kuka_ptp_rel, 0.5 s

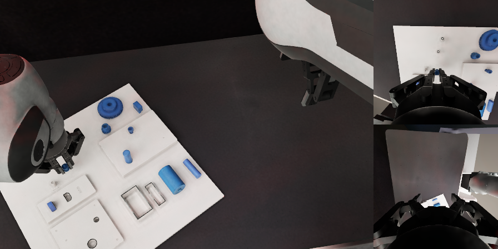R joints 0 -40 0 -152 -1 113 44, 339 -252 316, 2 -1 -100, -100 -3 -2, 85. L joints 8 6 -17 -156 6 163 -85, 401 183 56, 3 0 -100, 44 -90 1, 12. Camera 1 -6 797, 51 -10 -85, -20 -98 0

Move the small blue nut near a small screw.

L: PTP_REL {A1 4.18, A2 2.34, A3 6.50, A4 -2.48, A5 52.71, A6 10.36, A7 -41.43}
L: GRIP(0.0)
